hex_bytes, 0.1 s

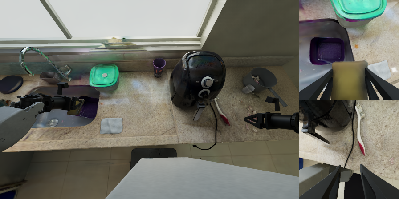R 498 545 141, -34 88 32, 94 32 11, 41. L -410 603 253, 25 87 42, 96 -18 -19, 59. Base. Head 0 65. Camera 736, 1 91 41, 100 -1 0

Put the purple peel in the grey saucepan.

7F88C37F97A57ED7F088C7C77B78A68127E0805CAA800800800800800
